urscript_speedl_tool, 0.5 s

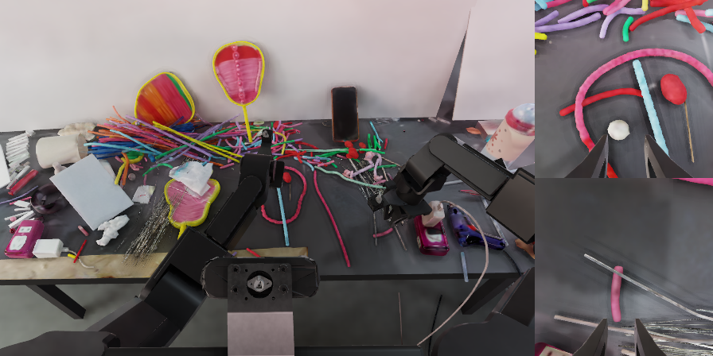R 281 692 447, -20 98 -7, -35 0 94, 19. L -20 684 584, 9 84 54, 99 1 -17, 26. Camera 745, -2 76 65, 100 3 0

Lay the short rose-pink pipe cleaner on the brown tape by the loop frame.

speedl(in_tool([0.000, -0.005, 0.006, 0.01, 0.01, 0.00]), a=5) # right
rq_move(203) # right
speedl(in_tool([0.004, -0.001, -0.003, 0.00, 0.00, 0.00]), a=5) # left
rq_move(184) # left
